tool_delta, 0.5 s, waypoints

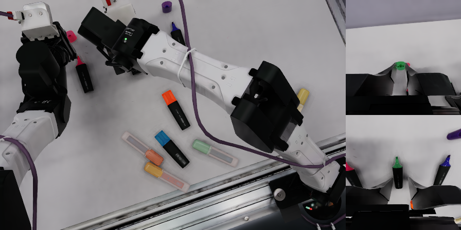R -95 715 243, -12 90 42, 94 -3 33, 50. L -278 670 290, -21 34 92, 98 0 22, 26. Camera 734, 0 99 14, 100 0 0

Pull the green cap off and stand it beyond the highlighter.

R525501431504507500500 L505510500500500500482
